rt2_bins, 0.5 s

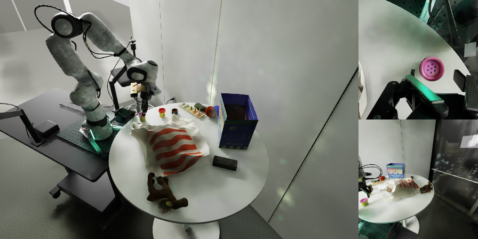R 188 217 70, -20 -17 -96, -64 77 0, 75. Camera 941 -609 857, -39 68 -62, 87 50 0

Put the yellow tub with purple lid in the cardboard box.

0 126 127 120 128 128 128 36
